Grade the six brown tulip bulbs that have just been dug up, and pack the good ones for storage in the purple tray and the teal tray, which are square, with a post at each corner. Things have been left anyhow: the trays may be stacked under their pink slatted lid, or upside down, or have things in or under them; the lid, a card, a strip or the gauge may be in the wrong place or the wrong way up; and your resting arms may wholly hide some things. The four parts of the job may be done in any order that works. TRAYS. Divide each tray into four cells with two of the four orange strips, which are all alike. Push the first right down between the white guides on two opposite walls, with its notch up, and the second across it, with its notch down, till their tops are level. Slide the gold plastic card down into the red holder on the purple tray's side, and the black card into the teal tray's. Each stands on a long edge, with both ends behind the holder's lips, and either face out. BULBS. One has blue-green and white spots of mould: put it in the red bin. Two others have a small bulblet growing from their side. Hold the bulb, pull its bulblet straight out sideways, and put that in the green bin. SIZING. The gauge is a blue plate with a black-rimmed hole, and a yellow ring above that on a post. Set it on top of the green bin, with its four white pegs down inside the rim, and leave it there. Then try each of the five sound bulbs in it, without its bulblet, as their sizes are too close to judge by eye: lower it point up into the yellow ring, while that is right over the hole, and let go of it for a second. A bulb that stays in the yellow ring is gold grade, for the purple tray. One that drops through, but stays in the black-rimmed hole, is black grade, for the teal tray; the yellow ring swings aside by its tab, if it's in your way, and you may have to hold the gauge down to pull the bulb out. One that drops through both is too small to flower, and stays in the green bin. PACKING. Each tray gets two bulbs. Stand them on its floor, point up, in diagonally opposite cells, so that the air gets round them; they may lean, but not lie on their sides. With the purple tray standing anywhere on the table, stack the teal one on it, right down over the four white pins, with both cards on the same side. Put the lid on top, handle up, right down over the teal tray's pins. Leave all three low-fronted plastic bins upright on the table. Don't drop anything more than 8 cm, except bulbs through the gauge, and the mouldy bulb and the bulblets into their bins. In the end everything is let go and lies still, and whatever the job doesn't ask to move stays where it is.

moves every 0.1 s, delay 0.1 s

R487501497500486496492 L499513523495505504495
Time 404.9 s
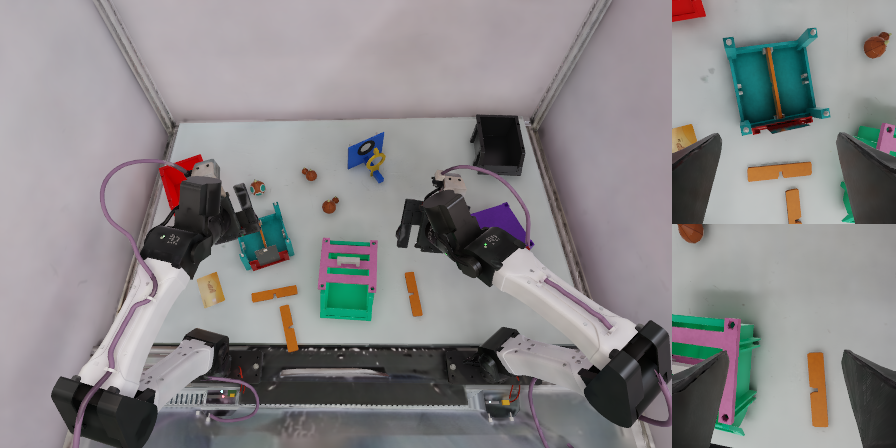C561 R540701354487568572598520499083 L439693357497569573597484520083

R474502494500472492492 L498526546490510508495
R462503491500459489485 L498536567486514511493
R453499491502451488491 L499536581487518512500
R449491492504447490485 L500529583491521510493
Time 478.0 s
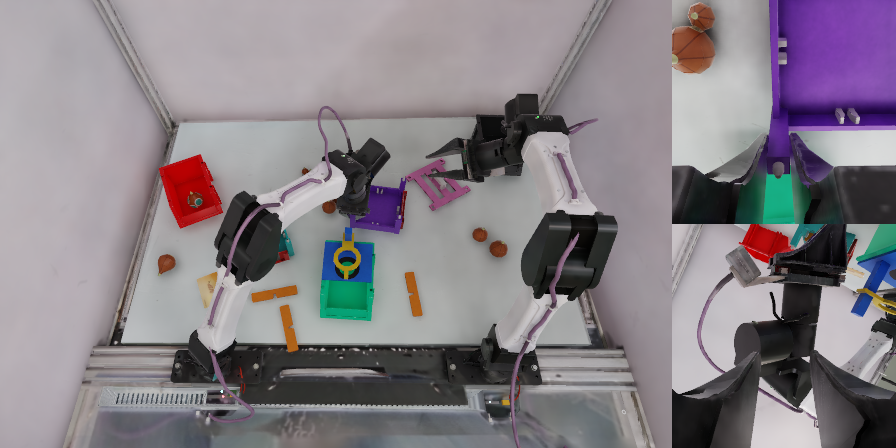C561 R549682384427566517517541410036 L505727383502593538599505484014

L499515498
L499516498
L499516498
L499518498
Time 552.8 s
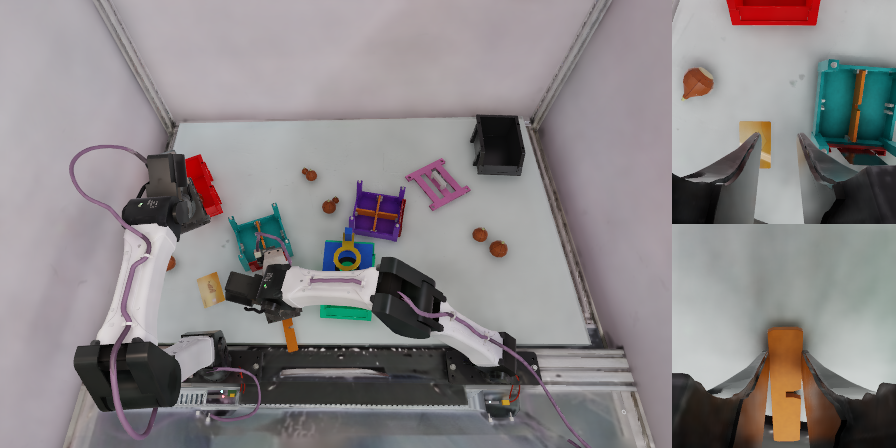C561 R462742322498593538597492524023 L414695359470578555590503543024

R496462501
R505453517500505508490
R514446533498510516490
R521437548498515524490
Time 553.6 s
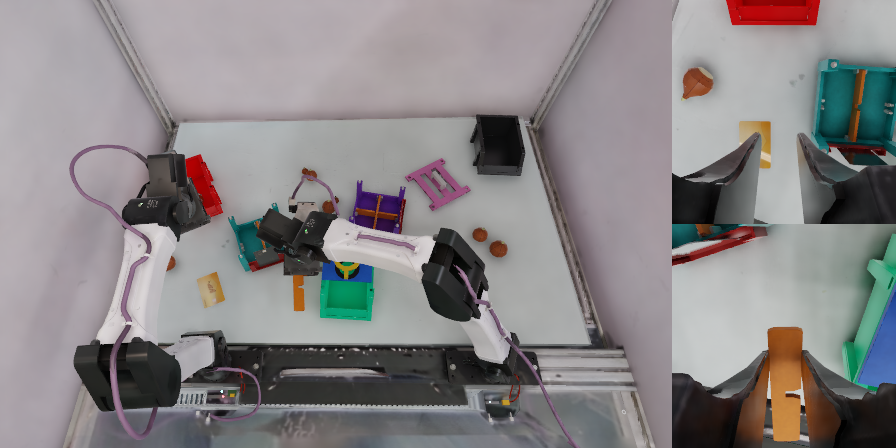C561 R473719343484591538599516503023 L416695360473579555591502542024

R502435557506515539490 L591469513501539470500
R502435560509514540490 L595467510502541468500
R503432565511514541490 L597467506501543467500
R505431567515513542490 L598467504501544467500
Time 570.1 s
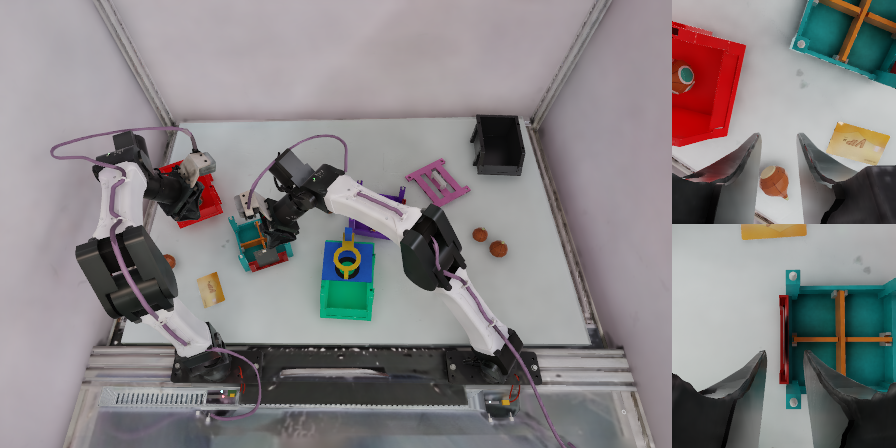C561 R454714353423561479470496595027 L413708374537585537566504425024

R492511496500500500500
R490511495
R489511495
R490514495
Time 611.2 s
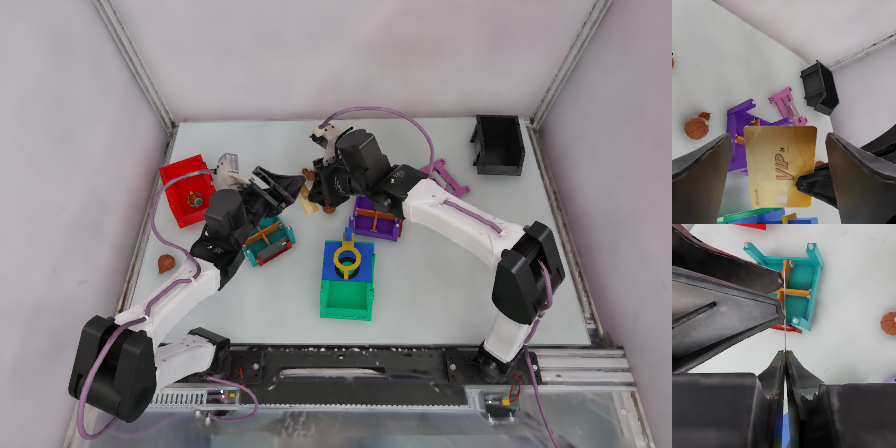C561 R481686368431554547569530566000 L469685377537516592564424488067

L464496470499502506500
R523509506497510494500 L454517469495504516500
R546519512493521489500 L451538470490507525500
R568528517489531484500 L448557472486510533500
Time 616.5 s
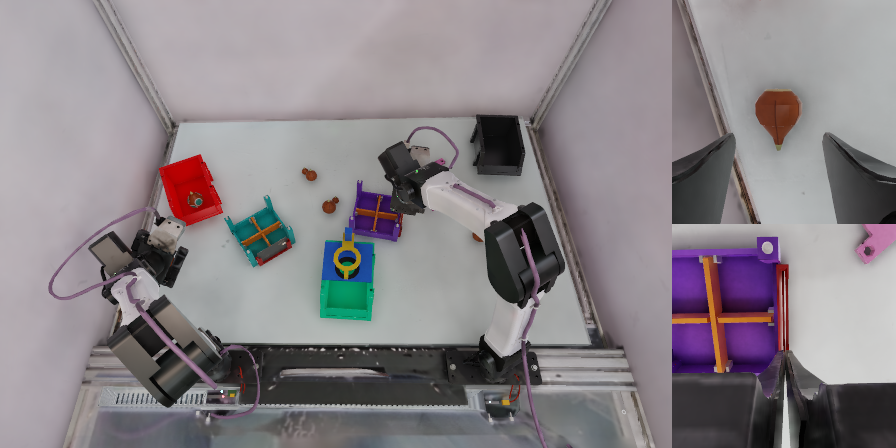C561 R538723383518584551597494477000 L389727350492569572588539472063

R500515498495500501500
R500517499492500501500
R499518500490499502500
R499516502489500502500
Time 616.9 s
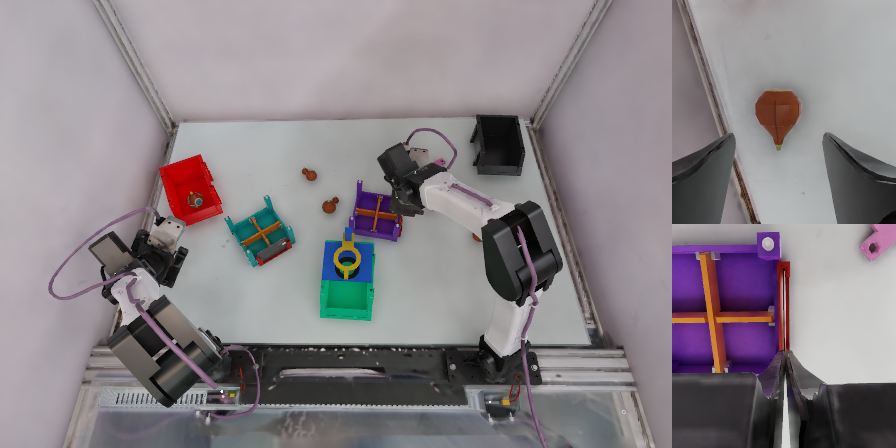C561 R537726383518586548597493477000 L389727350492569572588539472063

R499512502490500503500
R499509500492499502500
R499510499492499502500
R499510499492499502500
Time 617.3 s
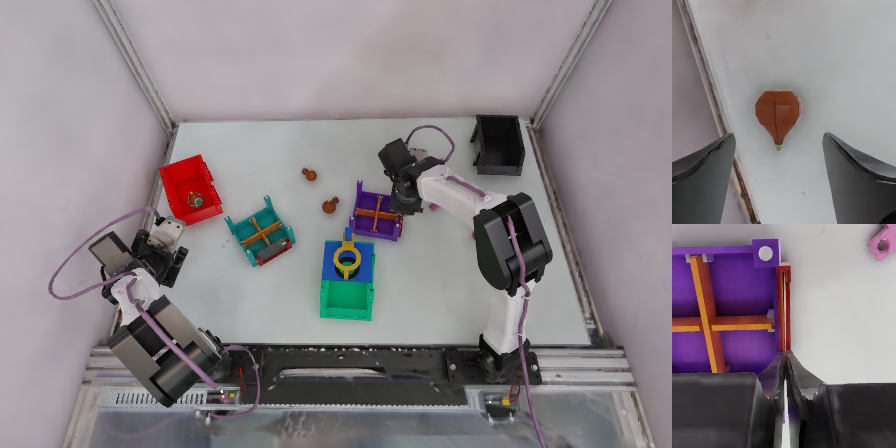C561 R537729385517589542597493477000 L389727350492569572588539472063

R499510500493499502500
R499509499494499502500
R499506498496498502500
R498504498497498501500
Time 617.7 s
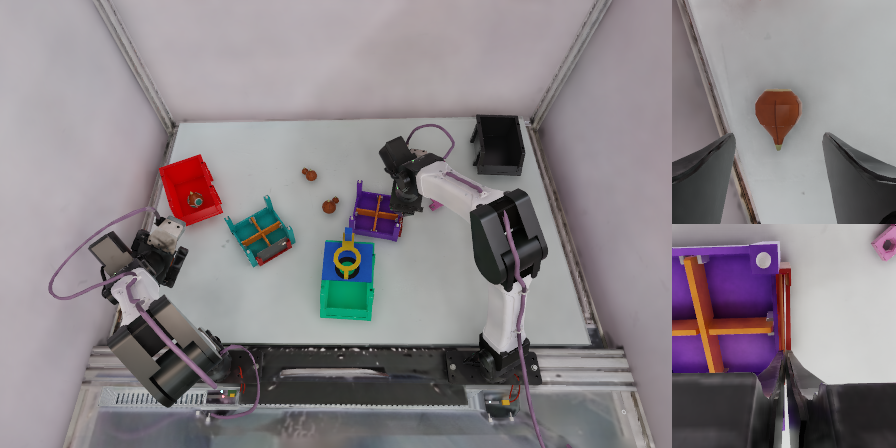C561 R538730385516591538597493477000 L389727350492569572588539472063

R499503498497499501500
R499503498
R499503498
R499503498
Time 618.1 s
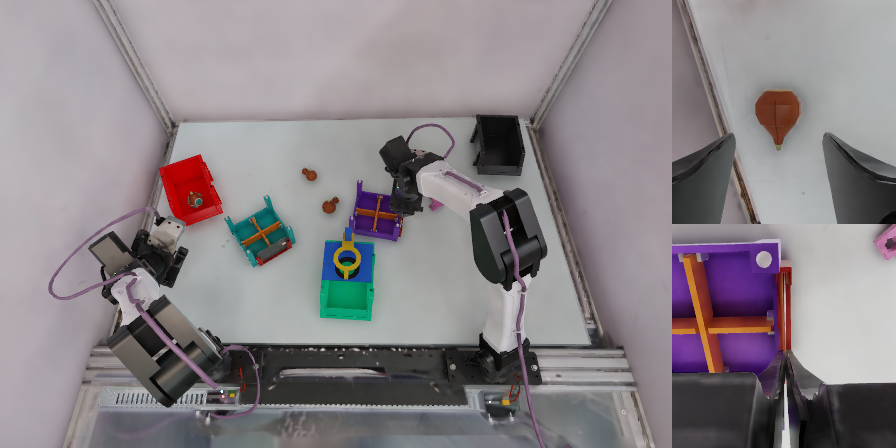C561 R538731385515592537597493478000 L389727350492569572588539472063

R499502499
R499501499
hold
hold
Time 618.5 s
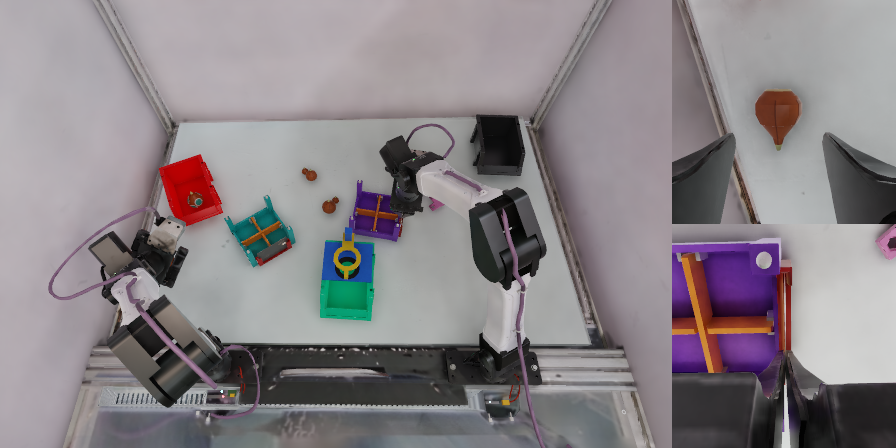C561 R537731385515592536597493478001 L389727350492569572588539472063

hold
R499500499500500500515 L497511505
R500500499500500500515 L493522510
R500491499500500500513 L491529514
R501482500 L490526516
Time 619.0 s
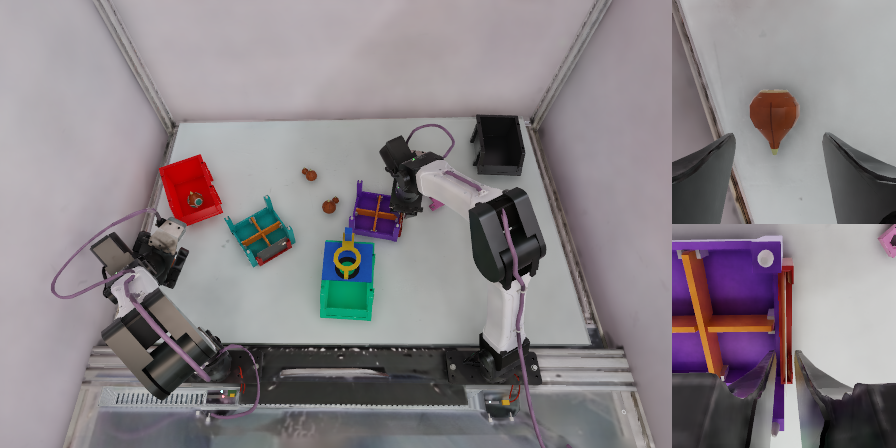C561 R537731385514593535597493478014 L389732351494571571589536471063

R501481501 L490510516504500504500
R501477502 L490502516506500505500
R502478500 L492500514505500505500
R502476499 L494503512503500504500
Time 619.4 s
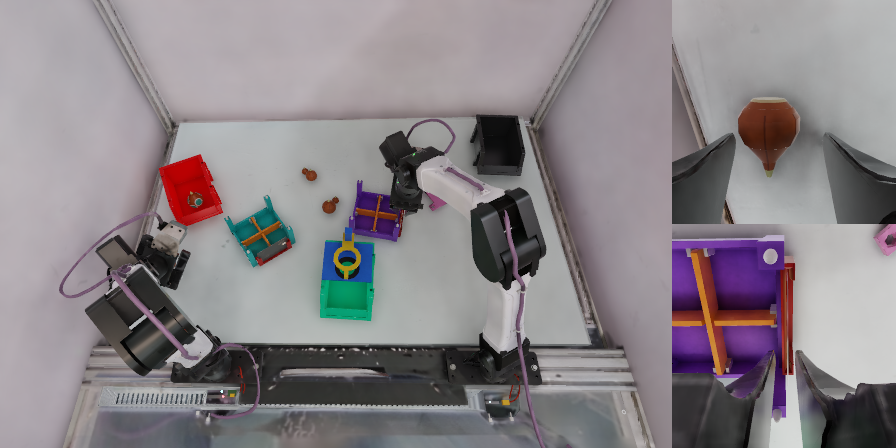C561 R537728385514593534597493479015 L386738353494570571589536472063

R501477500 L497504510502501503500
R502478500 L498501508502501503500
R502479500 L499500506
R502479500 L500500504
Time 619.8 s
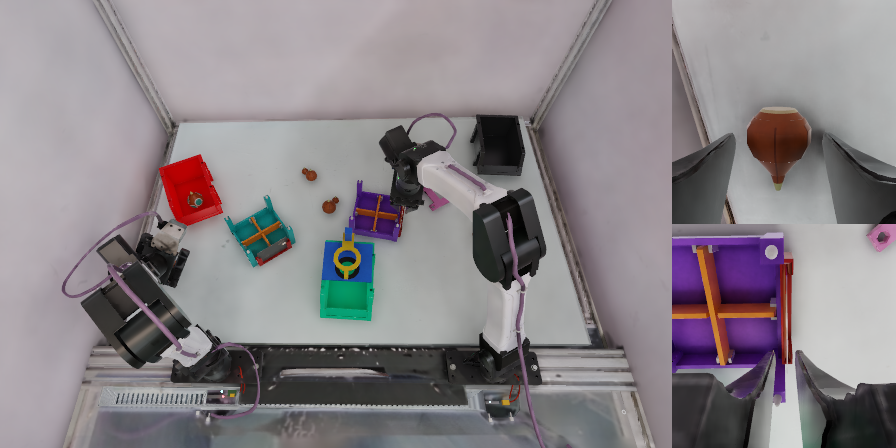C561 R537725385515593533597492479015 L385739355493569572589537473063

R501478500503500500500 L501500503
R501477501503500500500 L501500503
R501479501504500501500 L501500502
R502482501504500501500 L501500502
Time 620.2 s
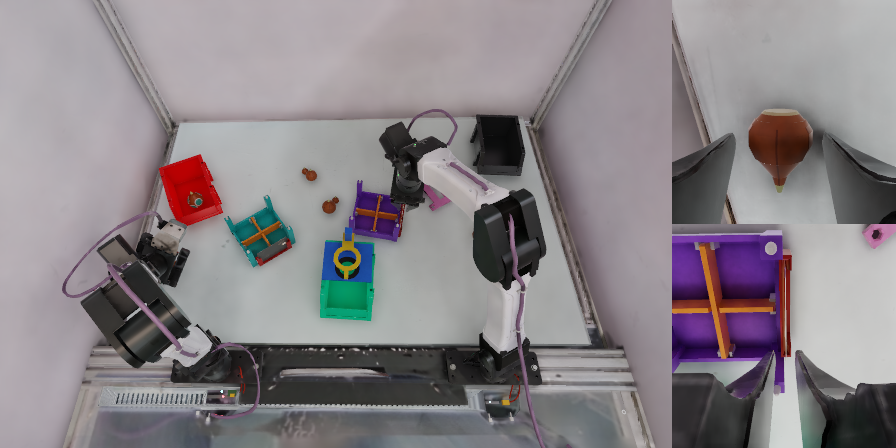C561 R537722385515593532597492479015 L385739355492568573589538473063

R502486500503500500500
R502486500504500500500
R501486501504500500500 L498501499
R501486502504500501500 L498501499
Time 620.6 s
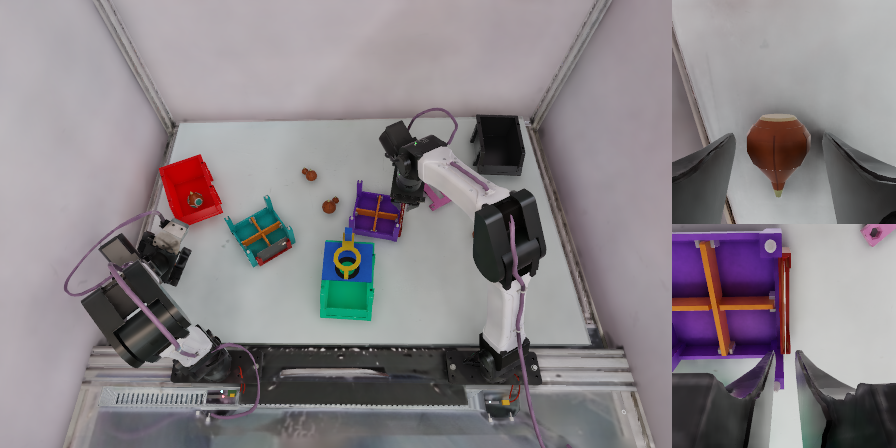C561 R537721384515594532597492479015 L386739356493568573588539472063

R502486502504500501500
R502488502504500500500
R501492501
R501498501
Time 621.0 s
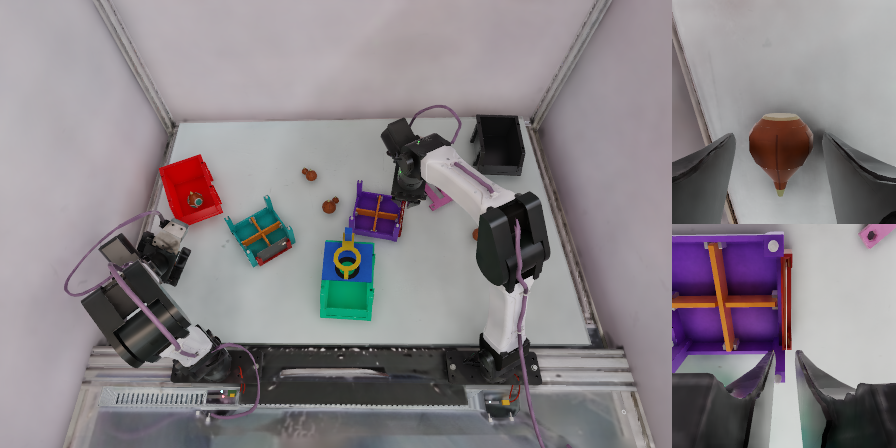C561 R537718385514593535597494479015 L385739356492568573588540473063

R502503501
R503504501
R502504501
R501504500
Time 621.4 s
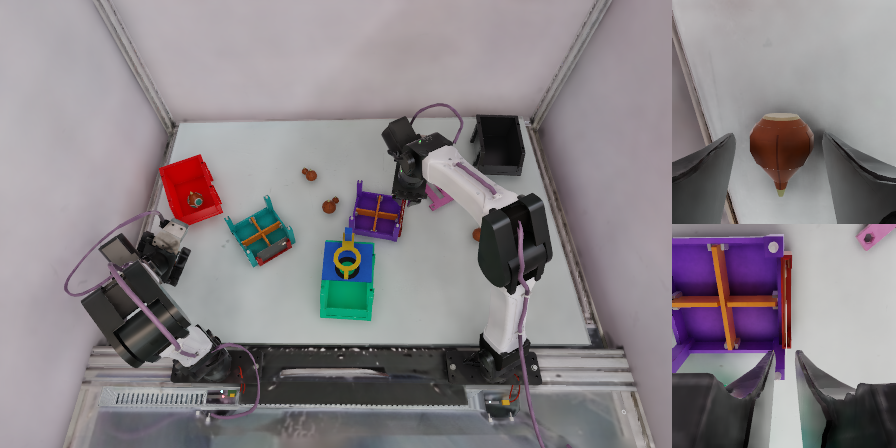C561 R537717385514592536597494479015 L385739356492568573588540473063

R501504500
R500504500
R500504500
R500504500
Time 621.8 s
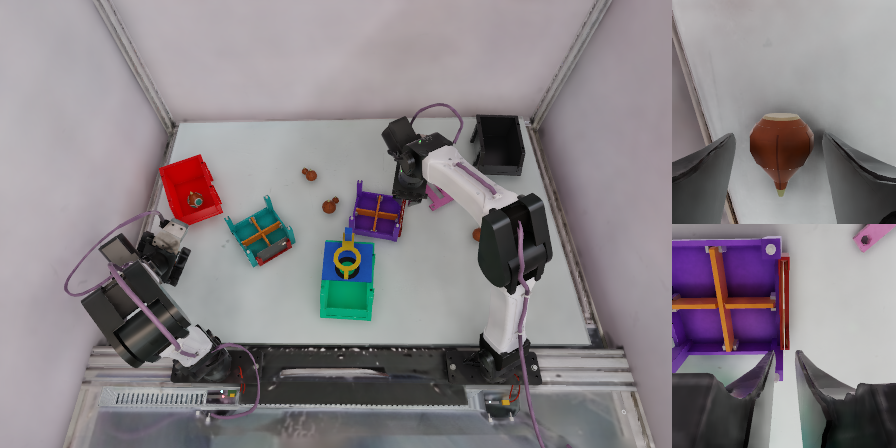C561 R538717385515592536597493478015 L385739356492568573588540473063

R500504500
R500504500
R500504500
R500504500
R500504500
R499503500
R499502500
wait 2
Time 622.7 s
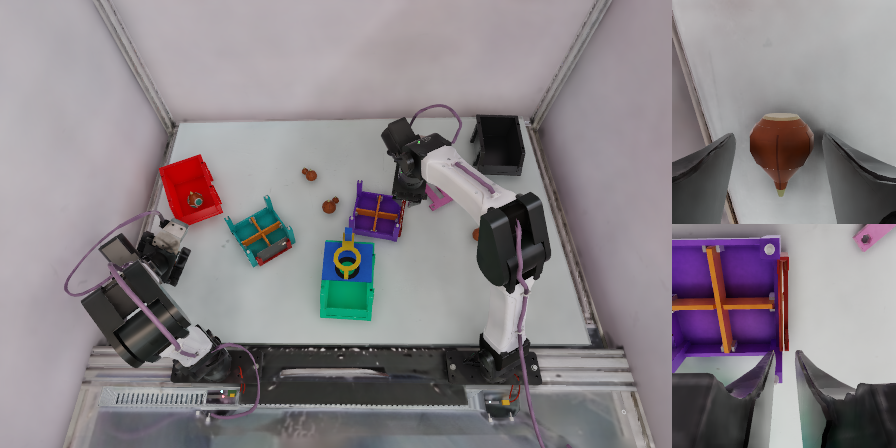C561 R538718385515592536597492478015 L385739356492568573588540473063

hold
L500500499500500499460
L500500499500500499460
L501499500500500500460
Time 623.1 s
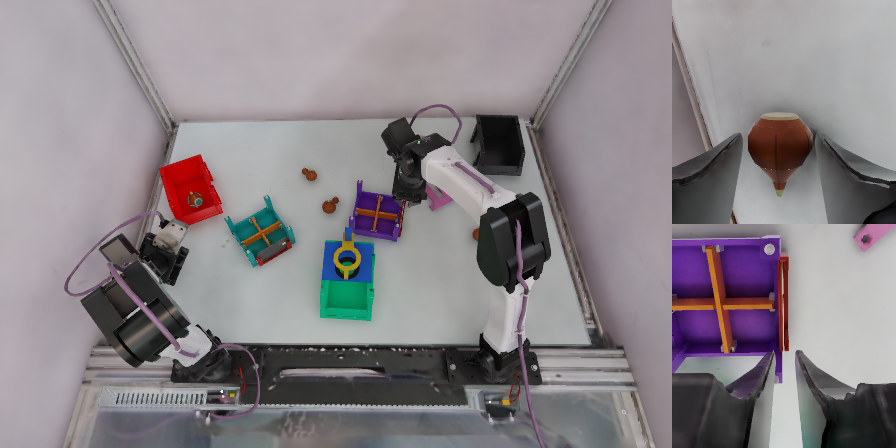C561 R538718385515592535597492478015 L385739356492568572588539473048

L501498501500500500460
L501498501500500500460
L500498500500500500460
hold
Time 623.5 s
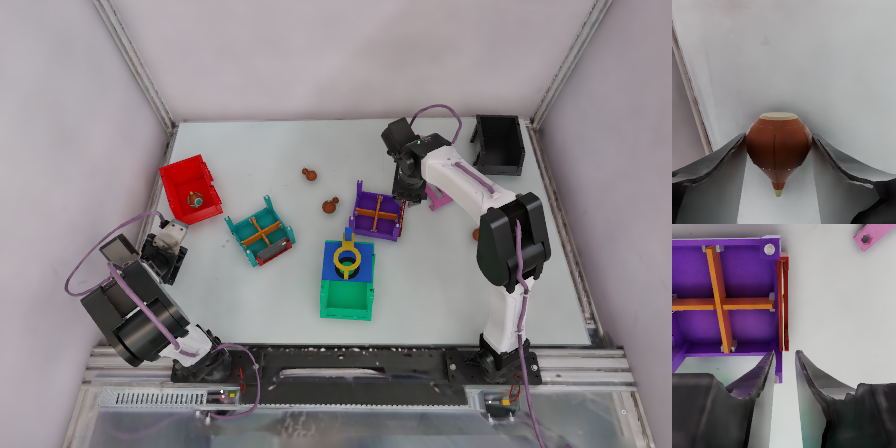C561 R538718385515592535597492478015 L385739356492569572588539473044

hold
hold
hold
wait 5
L499498501
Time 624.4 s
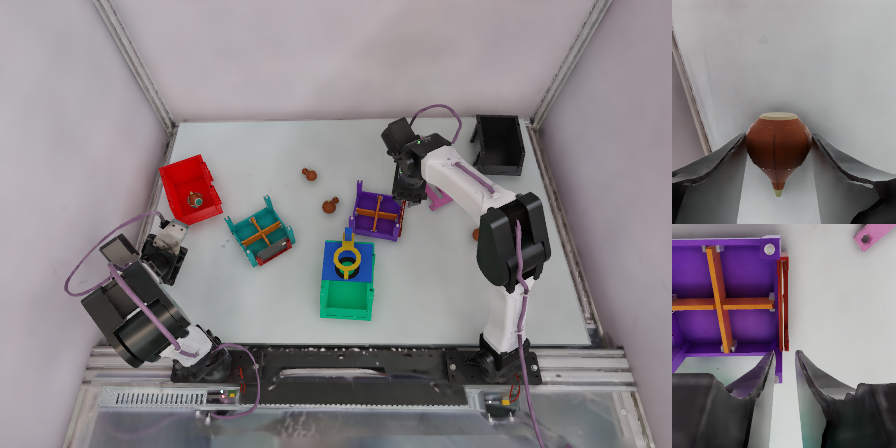C561 R538718385515592535597492478015 L386739355492569572588539473044

L499499502
L499498502
L499498502
L499499502
L498498502
L499499502
L498499502
L498499502
L499499502
L499499502
L499499502
L499499501
L499499502
L499499501
L499499501
R525500490502495501510 L498491503
R550500481504489500510 L497484504
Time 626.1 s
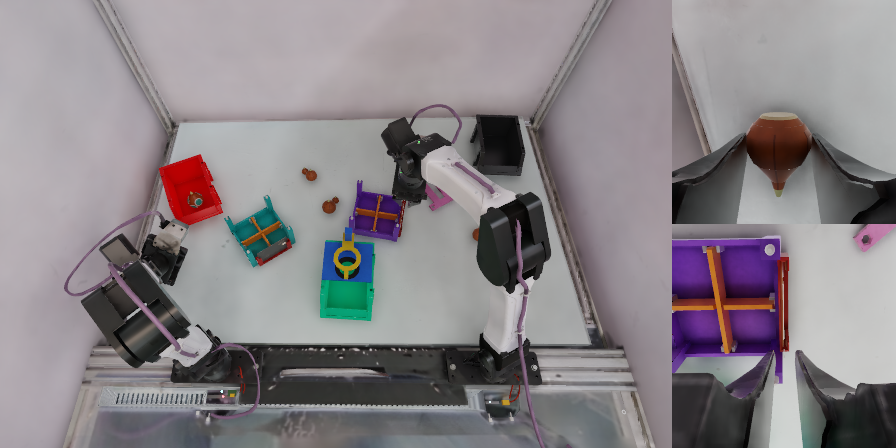C561 R538718385515592536597493479016 L386739355492569572588538473044

R571498471506484500518 L497477504
R579486474510481502511 L498471503
R573482480514477503518 L508478486
R568489480513474502511 L517487470
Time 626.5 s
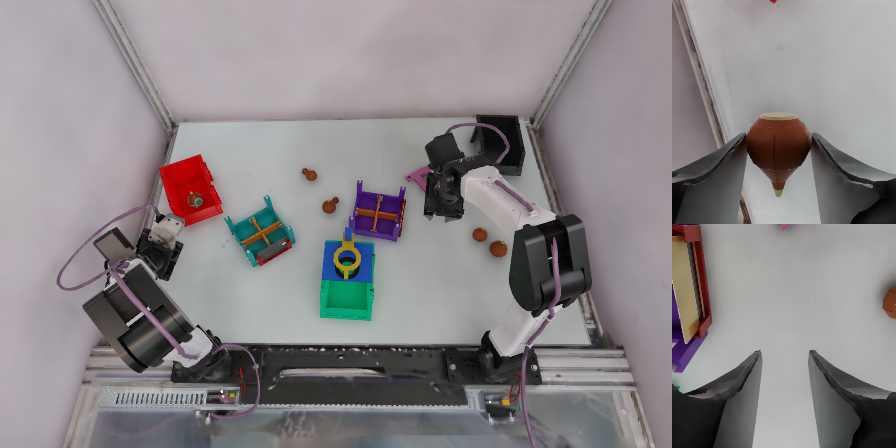C561 R561720375513592537599492486035 L384734357491569572588540473044

R566501477511472501518 L529493462496505501490
R566508476510471500511 L539500460493509501490
R563517476510471500516 L553498469487518504490
R559523478511470500509 L563495476482525508490
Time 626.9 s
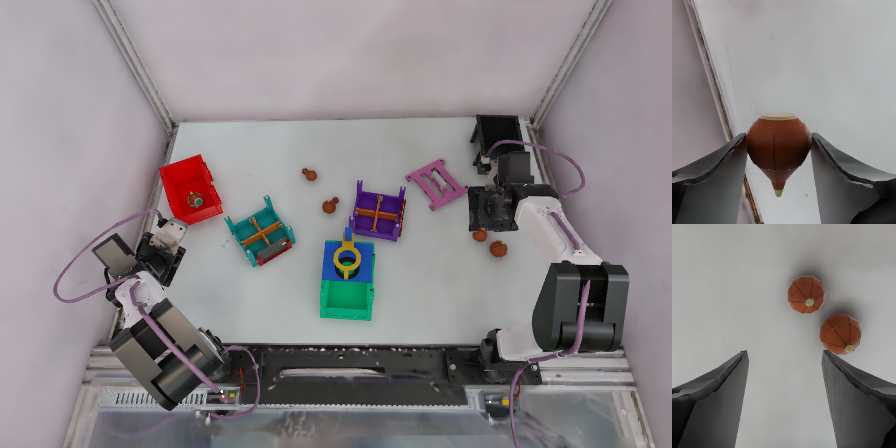C561 R586721366506589546600494500055 L390726350490567573585544471044

R533517489510475501507 L573492481477532513490
R510508498509479501500 L571486481476533517490
R492499507508483501500 L563480482478533522490
R487498507506488502500 L557479481480531526490
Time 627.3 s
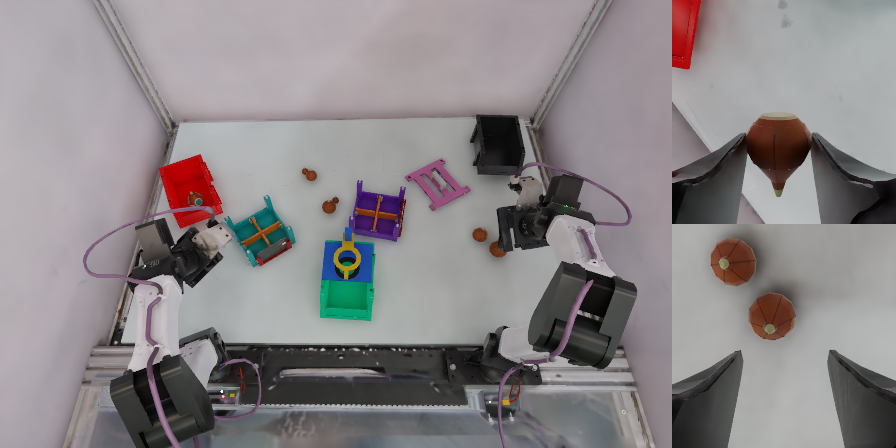C561 R601726360499586550599493514062 L415721349506578562562546437044

R488500504503492502500 L552481480482529528490
R489501502502494503500 L548481481484527530490
R491501501502496503500 L544482483487526532490
R494501499501498502500 L541480486491527533490
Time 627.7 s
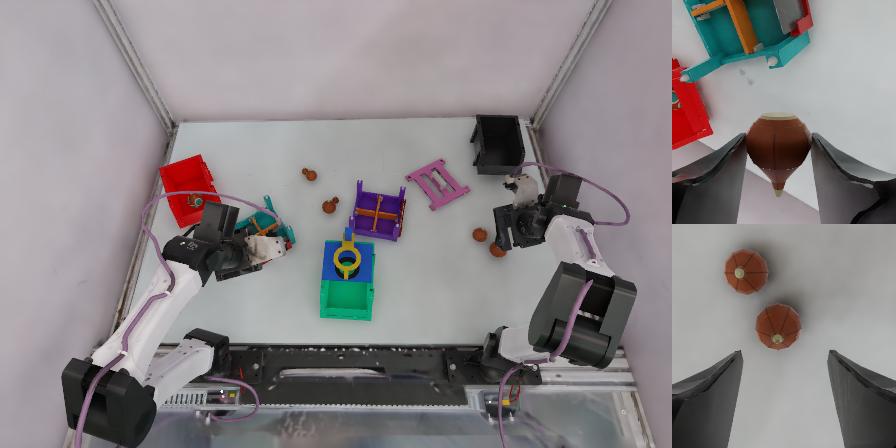C561 R599725362495585553597493521062 L440714346509588548518545413044

R497500499 L538479489495527533490
R499498500 L537478492498528533490
R500497501 L538478495502529533490
R501497501 L538478497504531533490
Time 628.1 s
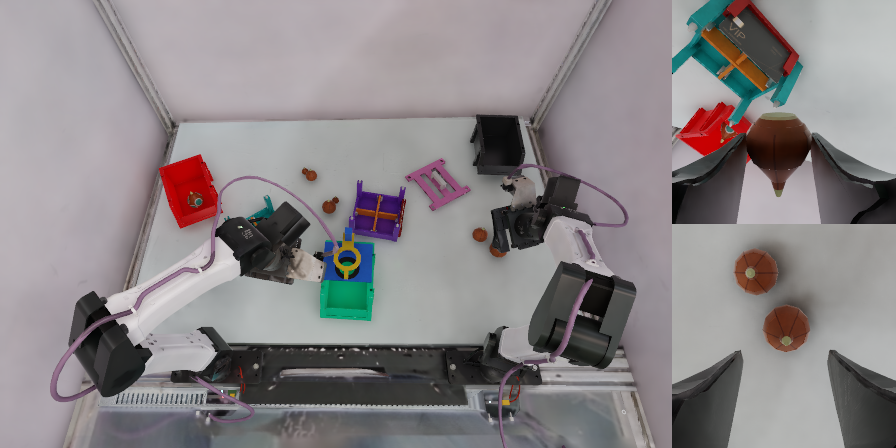C561 R597726361492584553597494523062 L460709343500591541474540412044

R501498500 L538479498506533533490
L538479501508535534490
L539480502511536534490
L540481504513538534490
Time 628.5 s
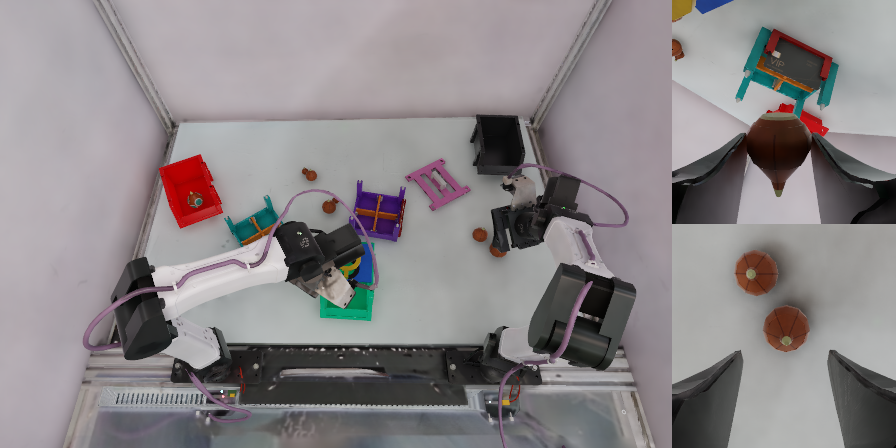C561 R597726361493584554597494523062 L478704340492588548437533429044

L541485505516538533490
L543488507518539532490
L546497508520540531490
L551505509522540529490
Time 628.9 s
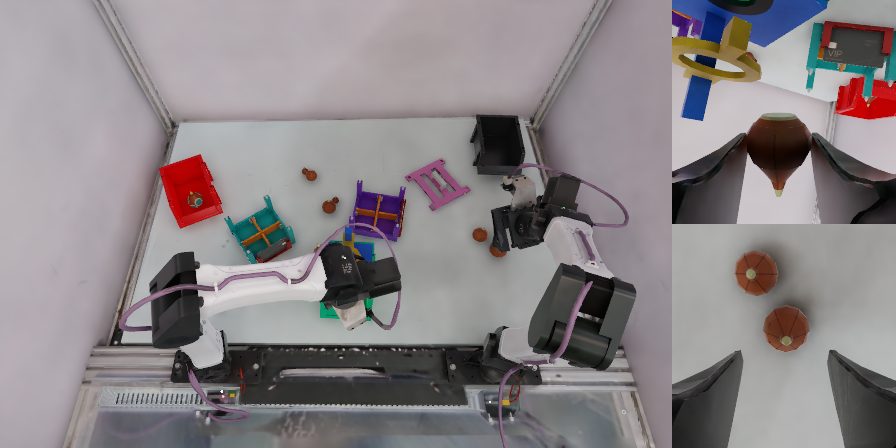C561 R597726361493584554597494523062 L493703338491579561409519462044

L536504510518529521490
L518503510513518516490
L503499509509509511490
L496497508507505509490
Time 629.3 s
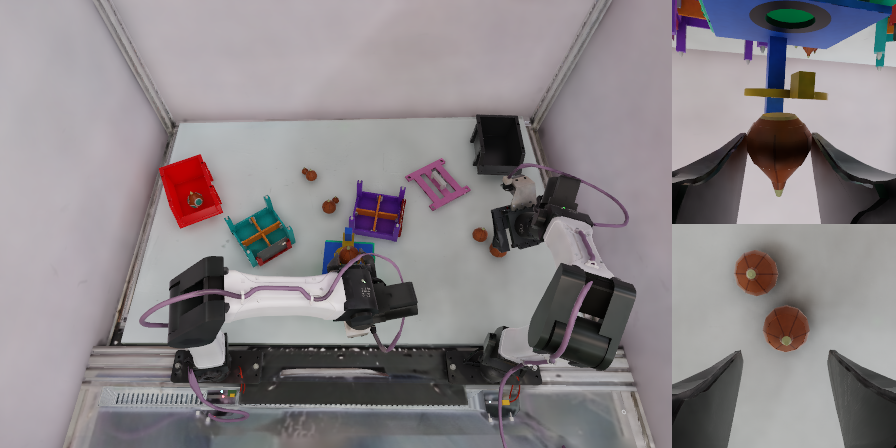C561 R597726361493584554597494523062 L505705338499570571401509490044

L494499506505503508490
L491500506504502508490
L492500504503501507490
L493500503503500505490
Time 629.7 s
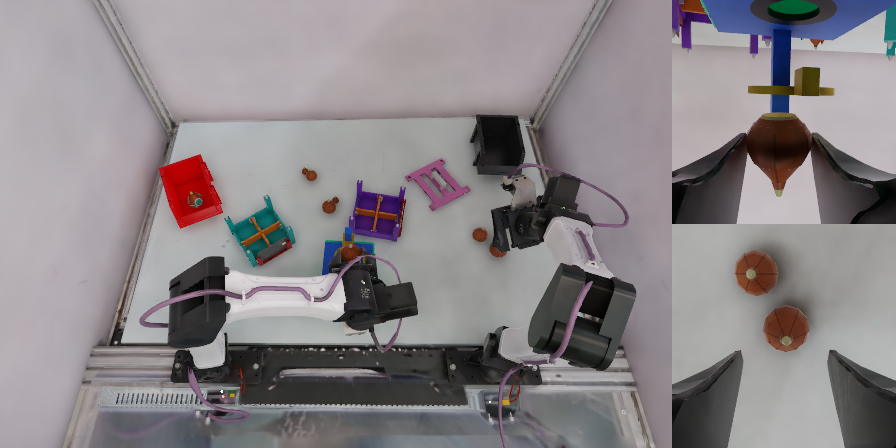C561 R597726361493584554597494523062 L505705339499568574400505494044

L495499503502499503490
L496500502
L498501501
L498501501
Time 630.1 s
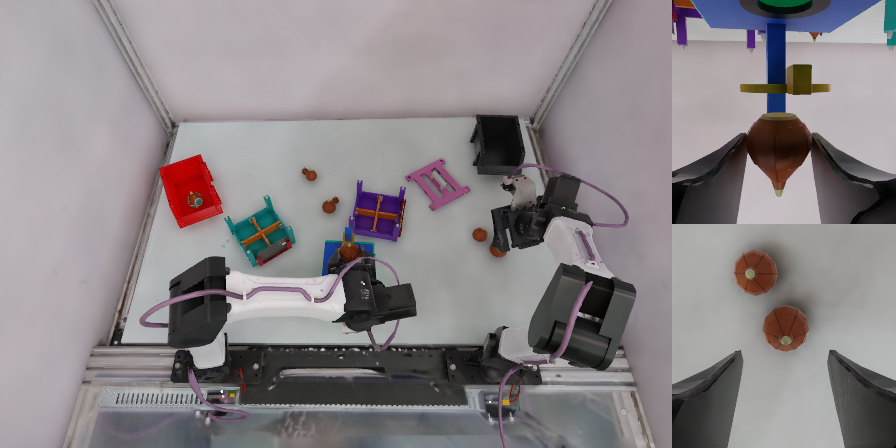C561 R598726361493584554597494523062 L504705340498565576400503495044

L498502500
L499501500
hold
hold
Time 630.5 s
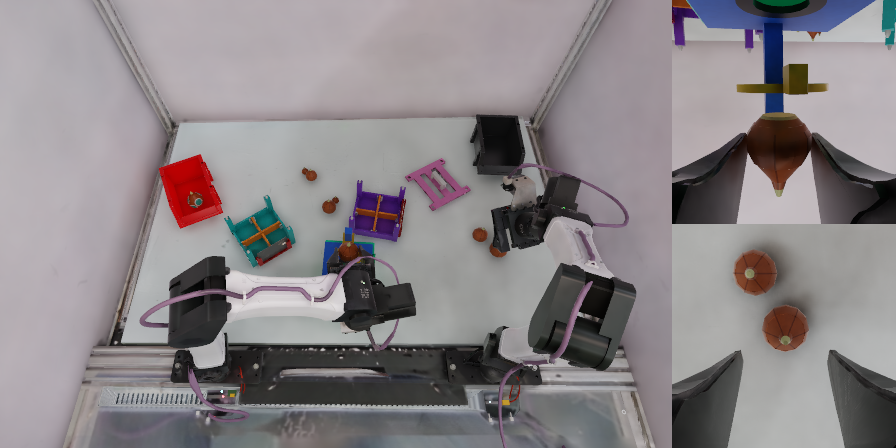C561 R598726361493584554597494523062 L504705340497566575400502495044

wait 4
L501501500500500498490
L501503500
L500506500501500497490
L500508500502500497490
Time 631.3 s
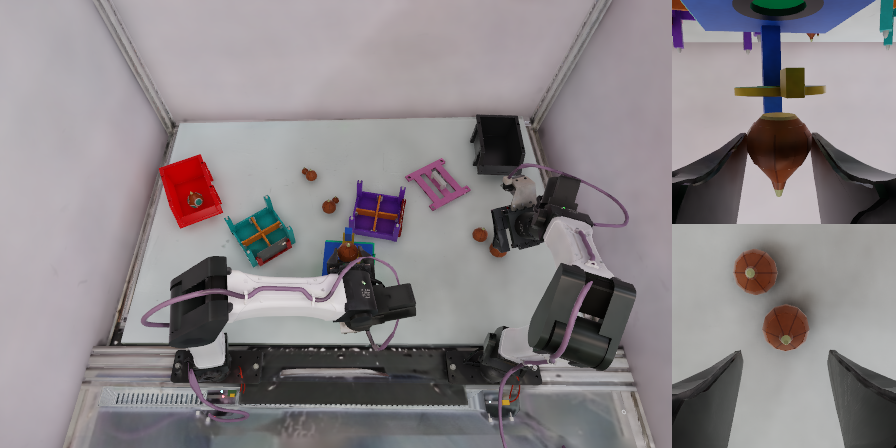C561 R598726361493584553597494523062 L504705340496566575400501494044

L499511500502500497490
L500509500502500497490
L501506501502500497490
L502506501502500497490
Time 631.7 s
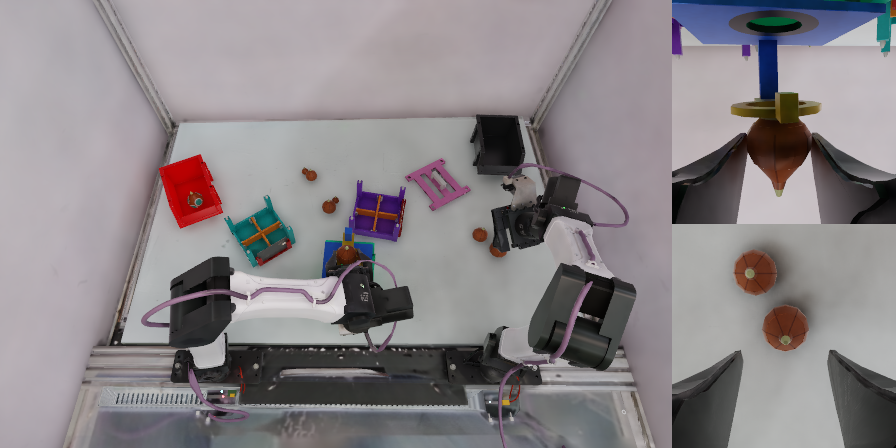C561 R598726361493584554597494523062 L503708340496566575400501494044

L501508501
L501509500
L500507500
L501504501
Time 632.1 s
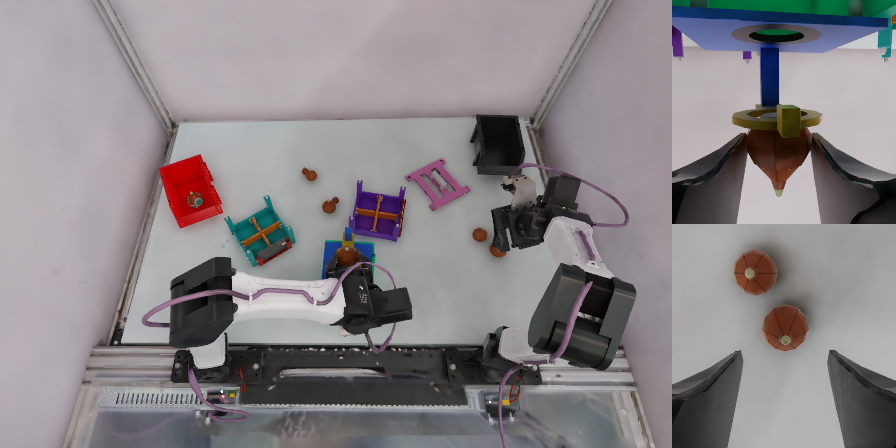C561 R598726361493584554597494523063 L503710340497565576400502494044

L501503501
L501502500
L500502500
hold
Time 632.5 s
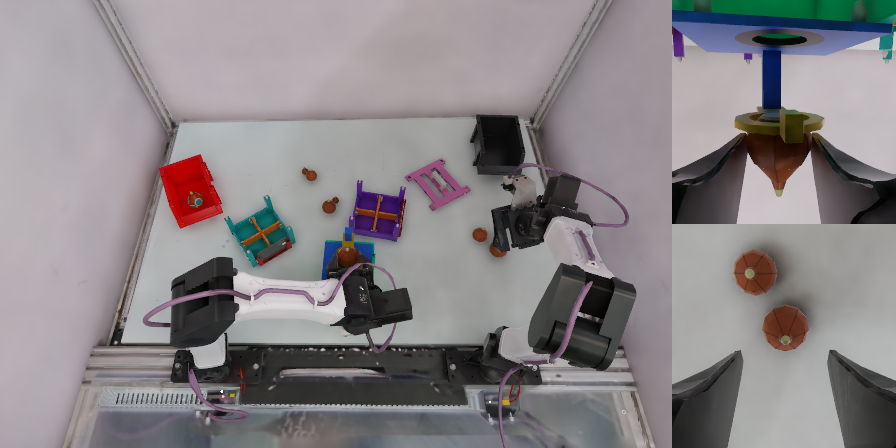C561 R598726361493584554597494523063 L503710340498565576400503494044

hold
hold
hold
L501500499500501500514
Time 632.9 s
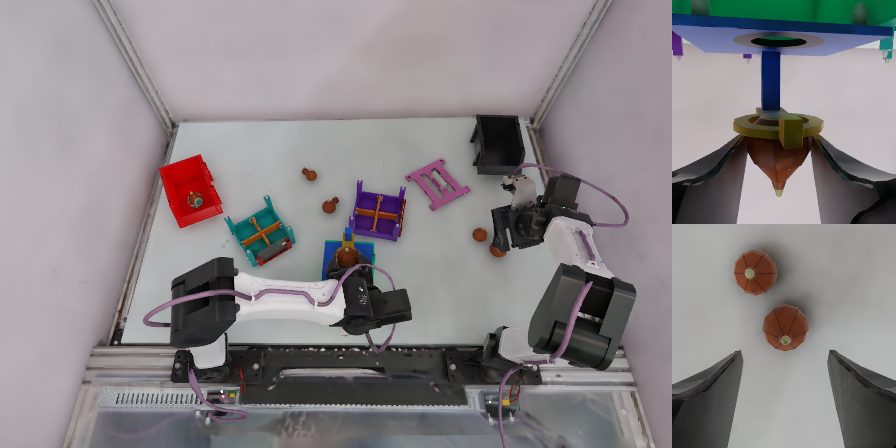C561 R598726361493584554597494523063 L503711340498564577400504494044

L500500499500501500514
L500500499499501500513
hold
hold
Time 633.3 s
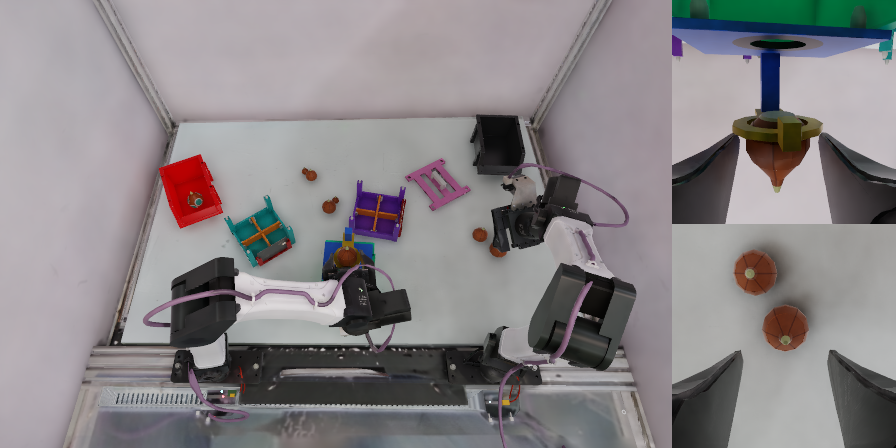C561 R598726361493584554597494523063 L503711340498564577400504494057

hold
hold
hold
hold
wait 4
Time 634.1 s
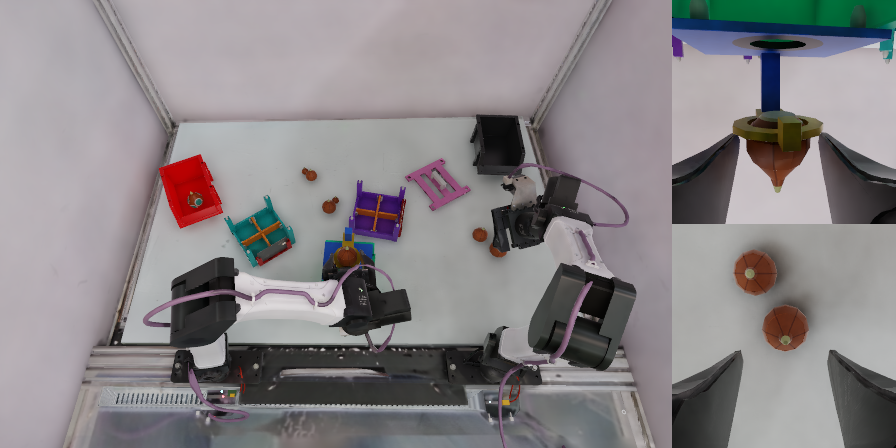C561 R598726361493584554597494523063 L503711340498564577400503494057

hold
hold
hold
hold
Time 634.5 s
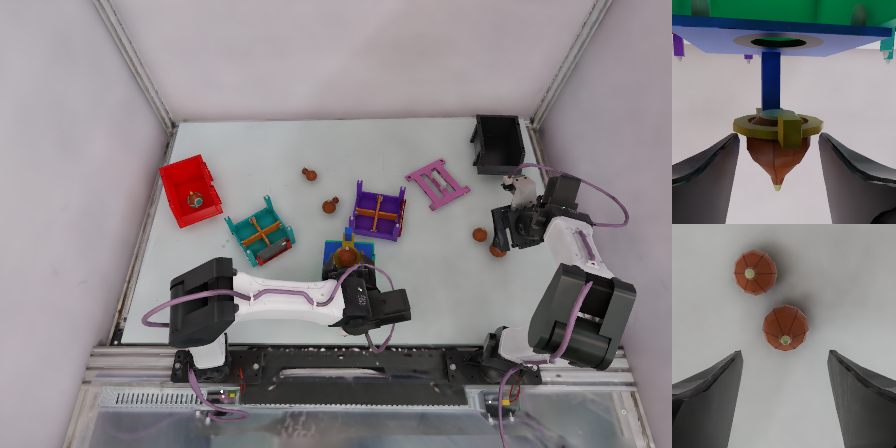C561 R598725361493584554597494523063 L503711340498564577400504495057

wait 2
L500485500500499499500
L500469500500498499500
L501460500498494494500
L500456501496490490500
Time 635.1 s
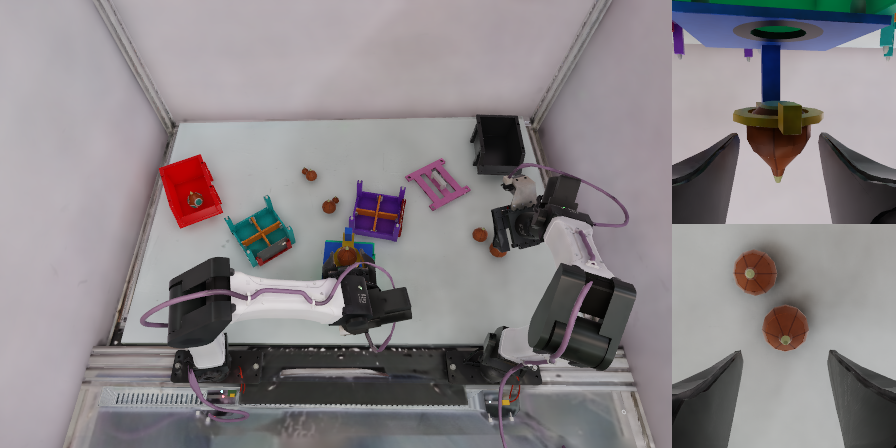C561 R598725361493584554597494523063 L504707340498565576400504494057

L496468500492483486500
L491480500489479484500
L489490500487474482500
L490499500485472481500
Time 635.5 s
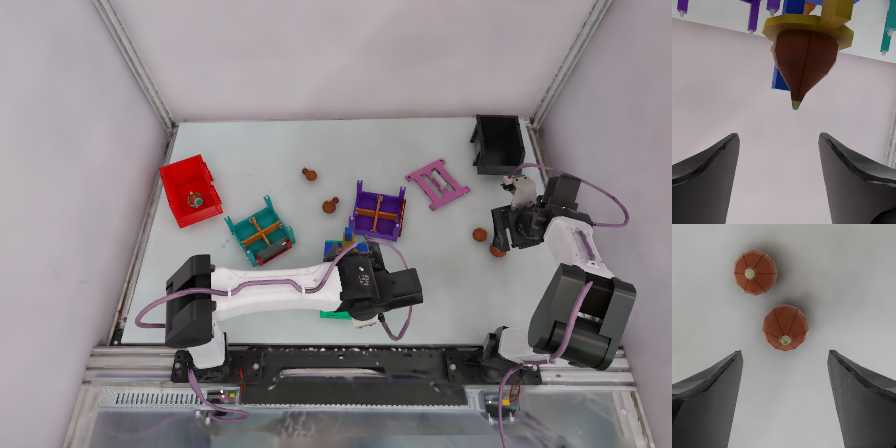C561 R598725361493584554597494523063 L506694340501569572404520482057

L493505499484471480500
L495510498483470479500
L496511498483470478500
L498511497483469477500
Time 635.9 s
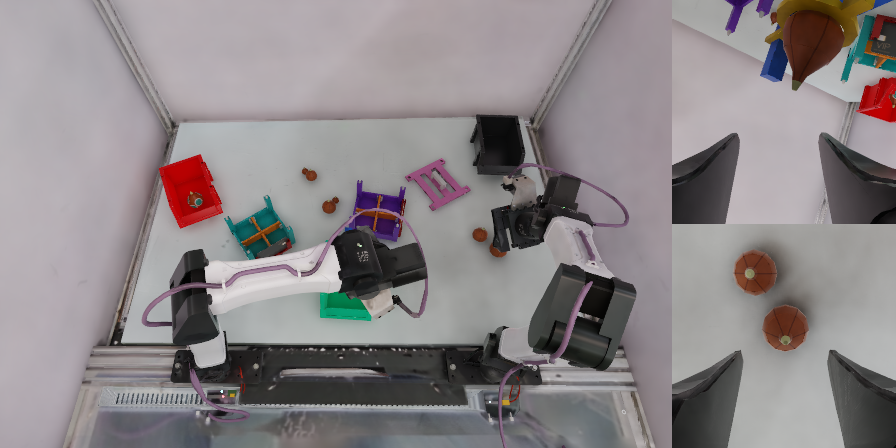C561 R598725361493584554597494523063 L504691341501578563417536457057

L499511497482469476500
L501512497482469476500
L503513497482469475500
L504512497482469475500
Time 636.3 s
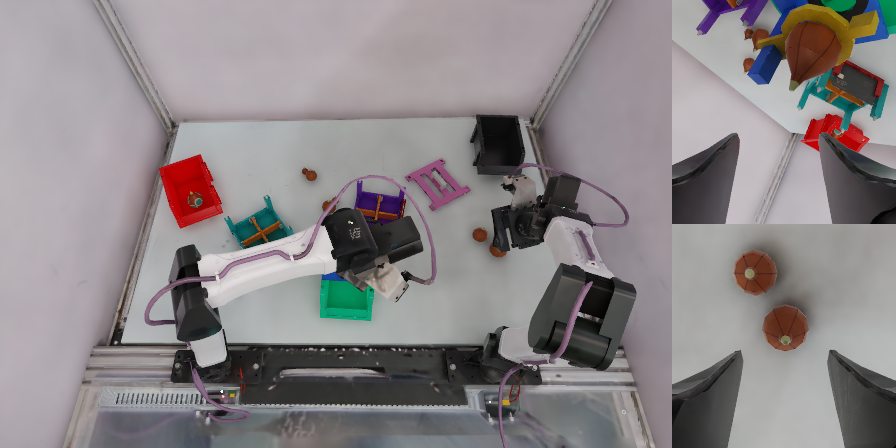C561 R598725361493584554597494523063 L503690341504586551442544432057

L506510497483469474500
L508506497483469472500
L511503498484469469500
L511499499485469468500
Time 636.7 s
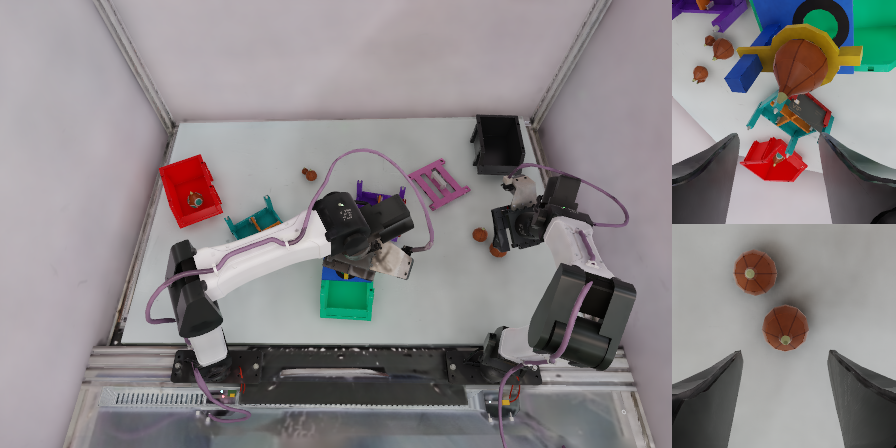C561 R598725361493584554597494523063 L501693342509592539472540413057

L511499498486469468500
L511501498485470469500
L512504498484470470500
L514504500484470470500
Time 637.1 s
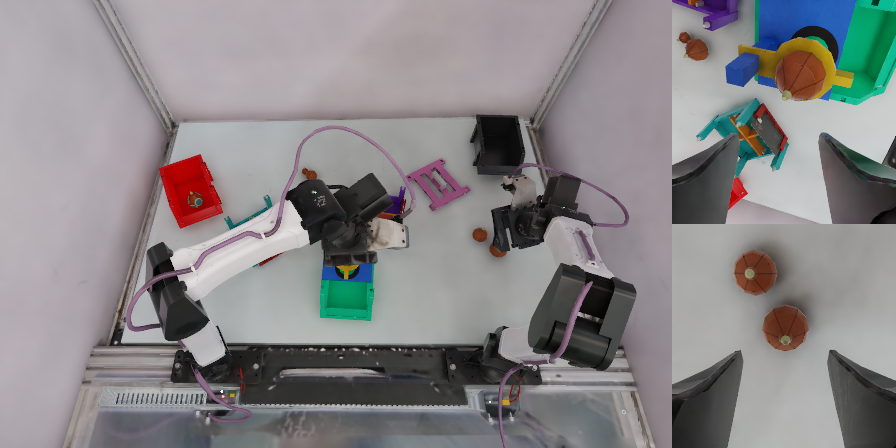C561 R598725361493584554597494523063 L500692342523591533507533406057

L515502501484470469500
L516500502485471469500
L517498502489479475500
L517497503493486482500
